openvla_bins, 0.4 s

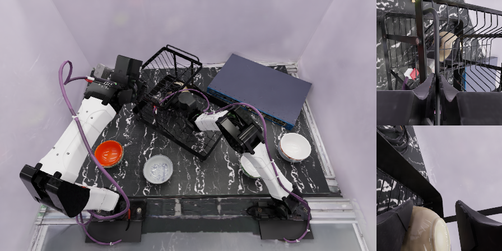R -106 -172 975, -72 -58 38, 27 -74 -61, 57. L -174 -126 743, -20 -29 94, 44 -88 -17, 6. Camera 850, -2 -51 -86

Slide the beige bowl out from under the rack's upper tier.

128 128 129 128 128 128 161 128 128 128 128 127 129 0
